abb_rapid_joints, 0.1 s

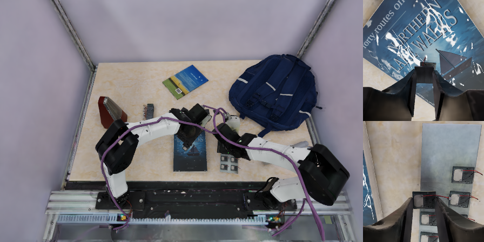R joints 46 77 38 -23 25 44, 227 -136 44, 57 2 -82, -5 -100 -7, 28. L joints -50 106 75 -41 -4 -7, 247 26 56, 23 -19 -96, -67 -74 -2, 22. Camera -156 21 970, 49 3 -87, 1 -100 -3
T_ROB_R: MoveAbsJ [46.2,77.5,38.0,-22.6,24.7,44.3], vmax, fine, tool0;
T_ROB_R: g_MoveTo 28.2;
T_ROB_L: MoveAbsJ [-50.0,105.9,74.6,-41.1,-4.0,-7.1], vmax, fine, tool0;
T_ROB_L: g_MoveTo 21.6;

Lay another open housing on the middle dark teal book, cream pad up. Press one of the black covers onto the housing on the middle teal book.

T_ROB_R: MoveAbsJ [46.0,77.6,37.7,-22.1,24.5,44.0], vmax, fine, tool0;
T_ROB_R: g_MoveTo 17.2;
T_ROB_L: MoveAbsJ [-50.5,104.2,72.3,-40.0,-2.2,-5.0], vmax, fine, tool0;
T_ROB_L: g_MoveTo 11.0;
